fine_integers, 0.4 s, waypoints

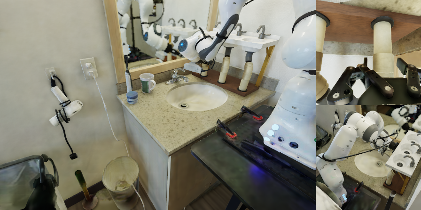R 647 -206 121, 23 -83 -50, 96 28 -1, 70. Camera -159 633 489, 74 -40 -55, -48 -88 -1
64679,-20643,12126,13164,17577,-7684,7042

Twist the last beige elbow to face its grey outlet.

64666,-20641,12134,13162,17578,-7685,2954
